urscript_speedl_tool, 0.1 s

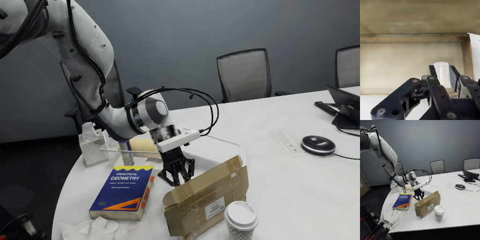R -35 529 534, 29 83 -48, -85 0 -52, 24. Camera 637, -5 45 89, 99 10 0

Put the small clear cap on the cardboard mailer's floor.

speedl(in_tool([0.000, 0.000, 0.000, 0.00, 0.00, 0.00]), a=5)
rq_move(255)
